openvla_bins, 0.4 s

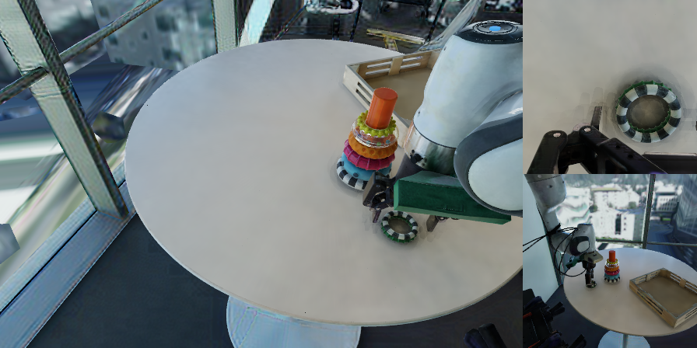R 244 87 622, 0 70 72, -98 -14 14, 88. Camera 524, 0 -70 -72

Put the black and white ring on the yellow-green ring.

128 128 128 128 128 128 138
